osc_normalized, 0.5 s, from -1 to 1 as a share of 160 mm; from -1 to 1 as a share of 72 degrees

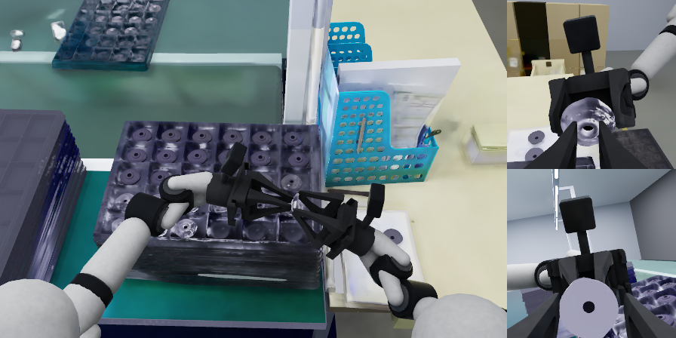R 440 -71 264, 27 87 42, 96 -20 -22, 44. L 443 -43 265, -19 -98 0, -98 19 3, 15. Camera -46 -13 949, 63 3 -77, 4 -100 -1

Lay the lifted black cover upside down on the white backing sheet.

[-0.004, 0.005, 0.000, 0.000, -0.003, -0.002, 0.25, -0.004, 0.001, 0.000, 0.003, 0.000, -0.002, 0.74]
